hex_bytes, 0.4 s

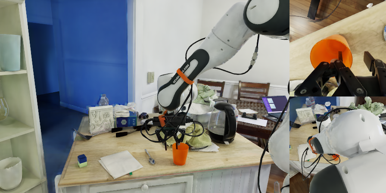R 132 437 807, 12 99 -4, -97 12 22, 46. Camera 507, 0 23 97, 100 -2 0

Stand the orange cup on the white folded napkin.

8018008037F7802800FF7
